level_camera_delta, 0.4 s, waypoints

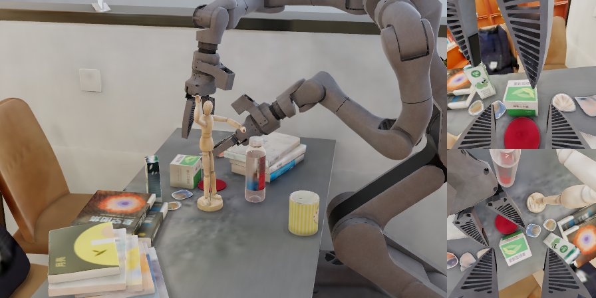R -79 669 1773, -14 98 -10, -57 -16 -80, 100. L -44 749 1786, -81 59 6, 18 15 97, 104. Camera 845, 0 38 93, 100 0 0

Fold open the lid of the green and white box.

R501550511514467493501 L490541506514499499501
